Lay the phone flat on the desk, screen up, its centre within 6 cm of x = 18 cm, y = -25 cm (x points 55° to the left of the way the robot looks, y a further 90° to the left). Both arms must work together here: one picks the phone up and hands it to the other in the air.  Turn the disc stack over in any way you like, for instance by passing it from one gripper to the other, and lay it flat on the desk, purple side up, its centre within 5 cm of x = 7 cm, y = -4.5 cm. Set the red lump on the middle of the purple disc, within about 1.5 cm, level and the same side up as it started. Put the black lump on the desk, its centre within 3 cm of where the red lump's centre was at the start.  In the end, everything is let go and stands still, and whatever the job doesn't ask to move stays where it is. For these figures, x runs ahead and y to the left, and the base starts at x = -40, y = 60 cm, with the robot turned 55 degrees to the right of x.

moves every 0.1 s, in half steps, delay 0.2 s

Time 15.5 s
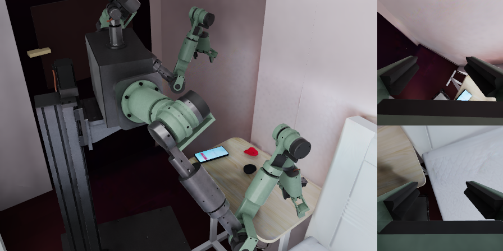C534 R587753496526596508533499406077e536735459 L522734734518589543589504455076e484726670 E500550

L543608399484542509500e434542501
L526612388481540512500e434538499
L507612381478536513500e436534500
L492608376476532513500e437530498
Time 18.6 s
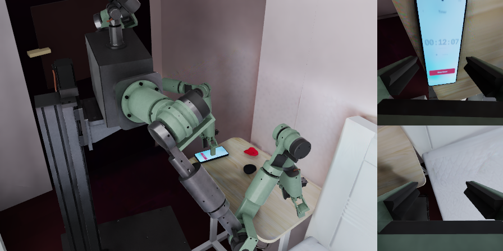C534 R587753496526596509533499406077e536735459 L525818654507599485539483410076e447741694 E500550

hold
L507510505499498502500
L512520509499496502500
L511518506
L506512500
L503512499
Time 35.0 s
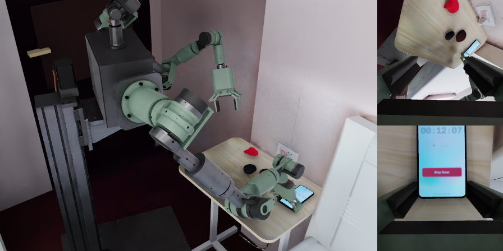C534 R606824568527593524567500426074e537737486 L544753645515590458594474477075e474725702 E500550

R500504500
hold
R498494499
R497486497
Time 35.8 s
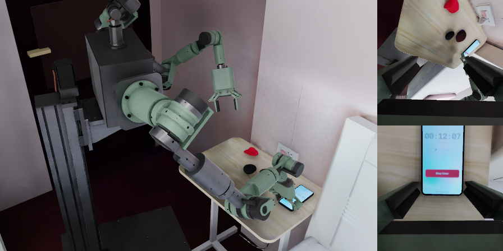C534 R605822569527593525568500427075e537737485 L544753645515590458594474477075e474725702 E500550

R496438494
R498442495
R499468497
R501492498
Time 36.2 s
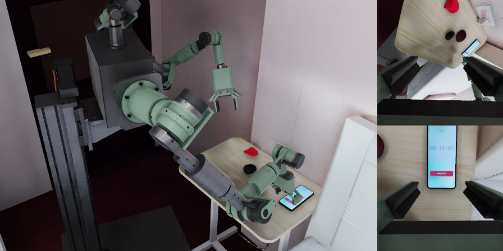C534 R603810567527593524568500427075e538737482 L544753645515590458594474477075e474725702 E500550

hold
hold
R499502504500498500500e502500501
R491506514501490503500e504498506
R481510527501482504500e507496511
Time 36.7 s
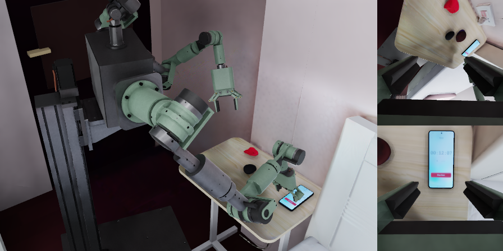C534 R603807567527593525568500427075e539736482 L544753645515590458594474477075e474725702 E500550

R474514542502474505500e511492517
R469518555504466506500e512490519
R465520560504464506500e514488524
R463516565507460505500e516488527
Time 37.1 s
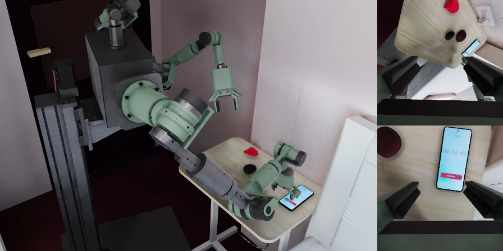C534 R599810573520594529579502438075e541735484 L544753645515590458594474477075e474725702 E500550

R463514567509458505500e518486528
R467512567511460504500e519484530
R474506565513460500500e517484530
R480504561513462498500e517482530
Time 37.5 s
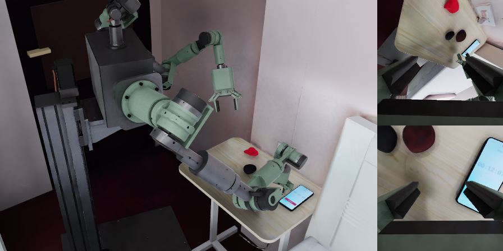C534 R592814586506592538594508466075e544733490 L544753645515590458594474477075e474725702 E500550

R488502557514466497500e517482530
R496498552514472497500e516482527
R502496546515476495500e514482526
R507494539514478492500e513484522
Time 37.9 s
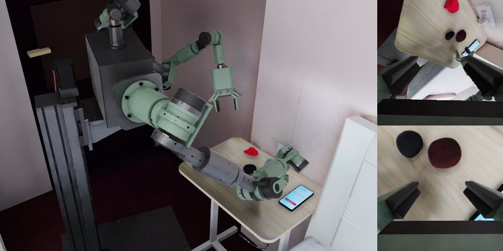C534 R588815599496588547599508494075e548729496 L544753645515590458594474477075e474725702 E500550

R510496531509482493500e511484521
R513494524507488494500e510486519
R512494519507492494500e506490513
R507498511505494498500e504496506
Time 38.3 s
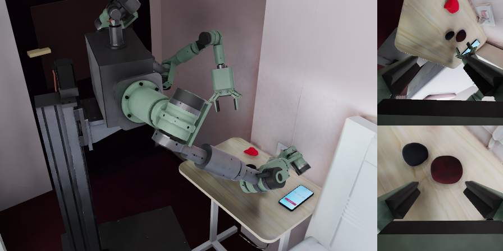C534 R590815606493584553599503510075e550726500 L544753645515590458594474477075e474725702 E500550

Re501498503
hold
hold
hold
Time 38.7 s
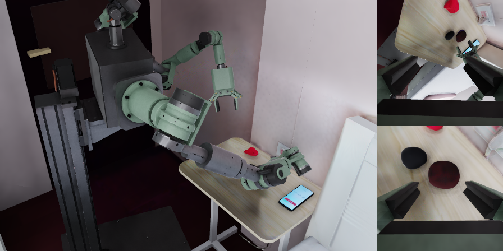C534 R591814608492583555599501513075e551725502 L544753645515590458594474477075e474725702 E500550

hold
R502516505500506500500e493504508
R504550512500516500500e478508524
R500556513500516500500e475508527
R495530507500508500500e486504514
R499506502
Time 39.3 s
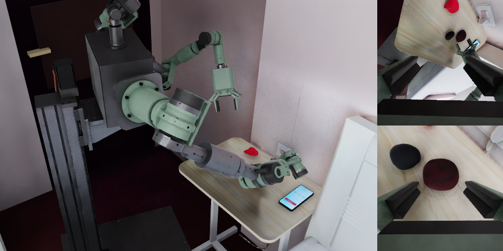C534 R592820610496583556600500506075e549725505 L544753645515590458594474477075e474725702 E500550

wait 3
R500502500
R501504498
R501504498
R500504500
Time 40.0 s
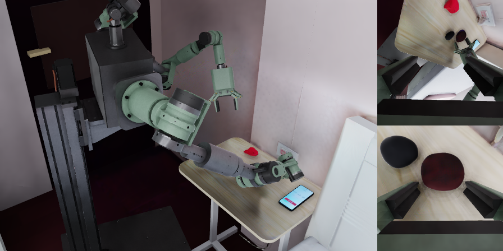C534 R591823610497583556600500504075e547726506 L544753645515590458594474477075e474725702 E500550

R501506498
R501506498
hold
R500504500
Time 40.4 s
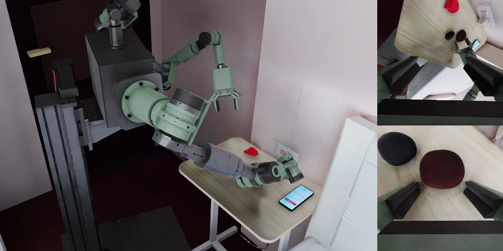C534 R592823610497583556600501504075e547726507 L544753645515590458594474477075e474725702 E500550

R500504500
R500504500
R500500500
R500500500
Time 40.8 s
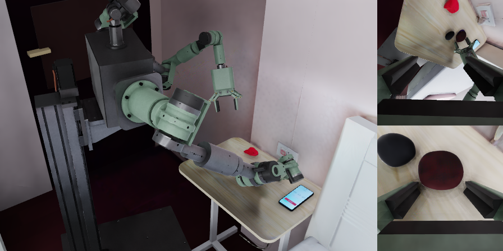C534 R592824610497582557600500504075e547726507 L544753645515590458594474477075e474725702 E500550

hold
hold
R498490499
R496480499
R496486511
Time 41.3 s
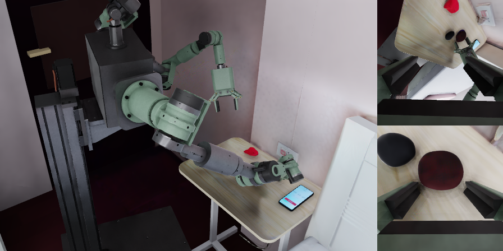C534 R592823610497582557600501504076e547726507 L544753645515590458594474477075e474725702 E500550

R499498521
R499500521
R500498523
R499500527
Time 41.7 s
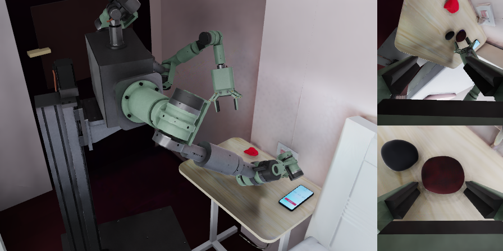C534 R591822612497583556600501504076e547725508 L544753645515590458594474477075e474725702 E500550

R498498523
R498498523
R499500527
R498498523
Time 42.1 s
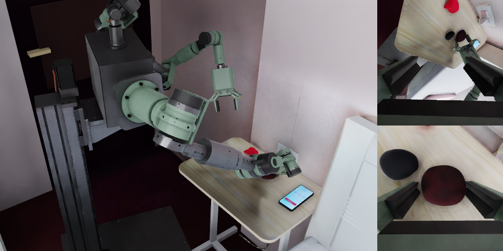C534 R591822617497583556600500504076e547722514 L544753645515590458594474477075e474725702 E500550

R498504510500500500495
R499514502500500500495
R499510502500500500492
R499502502500500500492
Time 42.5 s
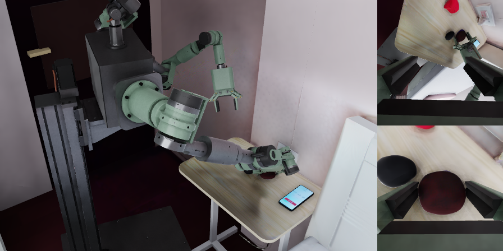C534 R591823620497583556600500504074e546720520 L544753645515590458594474477075e474725702 E500550

R500500500500500500492
R498500499500500500492
R498500499500500500492
R501502498498500499495
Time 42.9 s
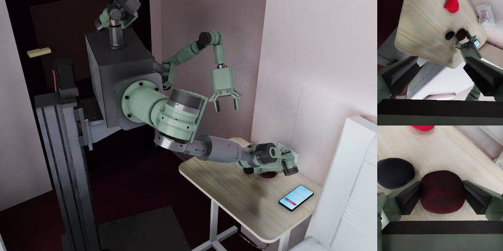C534 R592823621498582557600500504067e546718522 L544753645515590458594474477075e474725702 E500550

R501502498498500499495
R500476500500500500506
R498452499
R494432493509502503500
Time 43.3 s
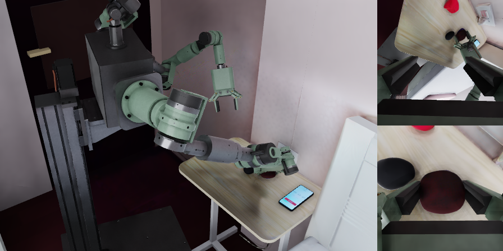C534 R591822621498583556600500504067e546719520 L544753645515590458594474477075e474725702 E500550

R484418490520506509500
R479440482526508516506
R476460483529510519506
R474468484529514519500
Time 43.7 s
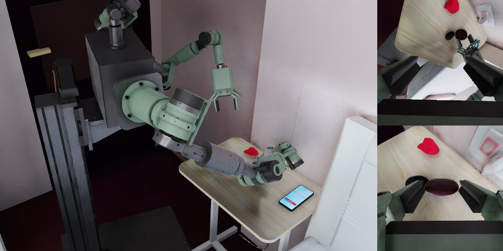C534 R588807621495576564600505501062e548726505 L544753645515590458594474477075e474725702 E500550

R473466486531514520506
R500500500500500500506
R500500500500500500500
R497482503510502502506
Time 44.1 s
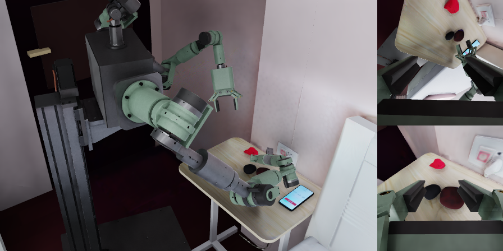C534 R583802618492563577598517496057e542734494 L544753645515590458594474477075e474725702 E500550

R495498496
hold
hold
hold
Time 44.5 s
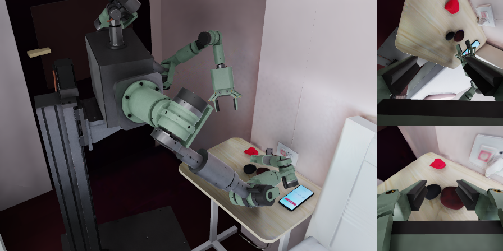C534 R582801619492561578598518497053e542734494 L543753645515590458594474477075e473725702 E500550

hold
R504504489492502499514
R508508478486504497500
R506504483491502495500
R506506483491502497500
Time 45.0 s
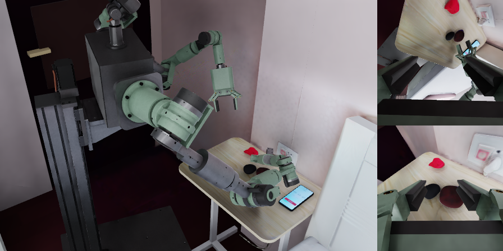C534 R584801618493564577598518494059e542734493 L543753645515590458594474477075e473725702 E500550

R508510478486504497496
R510512472483504494500
R510508474483502494500
R506506483491502497500
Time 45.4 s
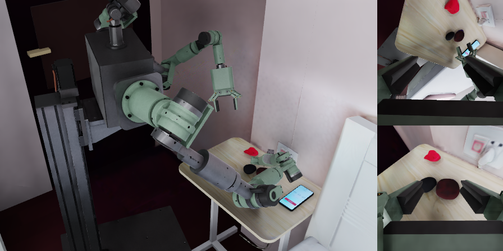C534 R585803613497571571598515490064e544733490 L543753645515590458594474477075e473725702 E500550

R507504486491502497507
R506506483489502496507
R507508481489502496506
R507506481491504497500
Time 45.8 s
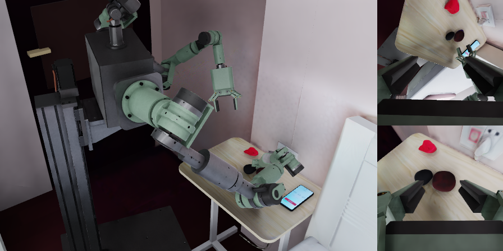C534 R586805609500577564599511487063e546732489 L543753645515590458594474477075e473725702 E500550

R506506483491502497500
R505506487491502497500
R505504491494502498500
R503502491494500498509
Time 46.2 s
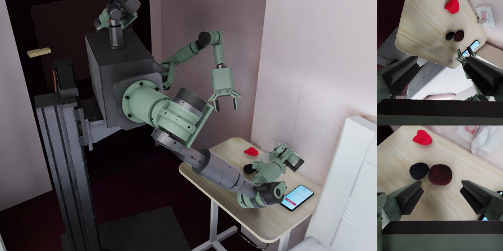C534 R588806606503581558598507484066e547731489 L543753645515590458594474477075e473725702 E500550

R502504490494502500509
R503504491494502498507
R503502491494502498500
R503502493
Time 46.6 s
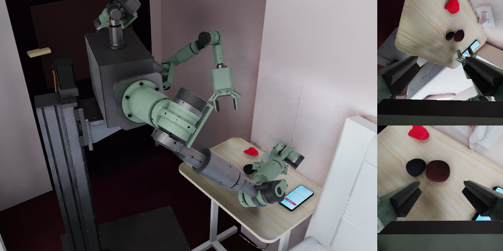C534 R588807604505584555598506483073e548731489 L543753645515590458594474477075e473725702 E500550

R502502494496500499500
R503504493494500498500
R502502494
R502500494498502499500
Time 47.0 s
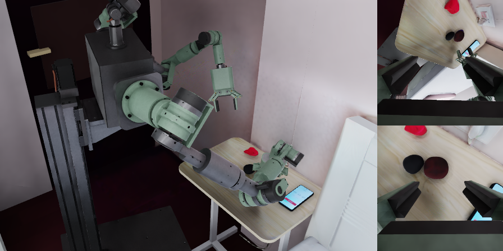C534 R589808602506585552598504482073e549730489 L543753645515590458594474477075e473725702 E500550

R502502494498502499500
R501502496496500499500
R501502496
R501502496498502499500
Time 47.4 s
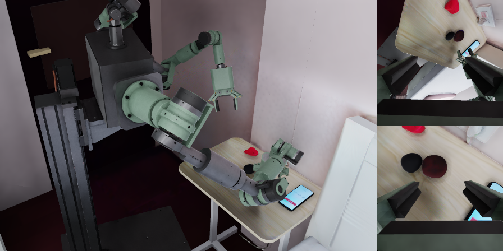C534 R590808601507586550598503481073e549730489 L543753645515590458594474477075e473725702 E500550

R502502494496502500500
R501502496
R501500496
R500500496498500499500
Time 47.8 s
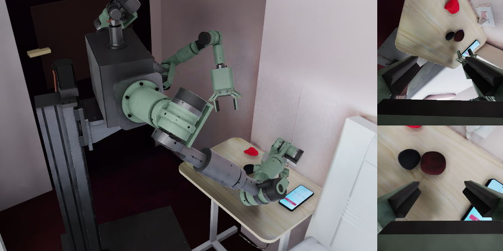C534 R590808600508588548598502481073e549730490 L543753645515590458594474477075e474725702 E500550

R500502496496502499500
R501502496
hold
hold
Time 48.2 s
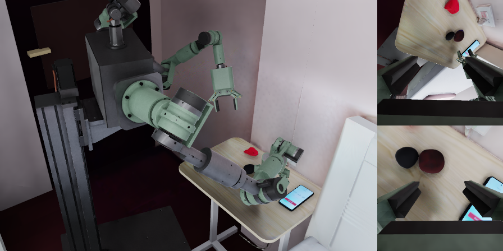C534 R591809598509588546598501479073e550729490 L543753645515590458594474477075e474725702 E500550

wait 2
L505510498503504497500e500500500
L519534490509510493500e500502496
L534564483518520485500e502502488
L545592476529532479500e502504484
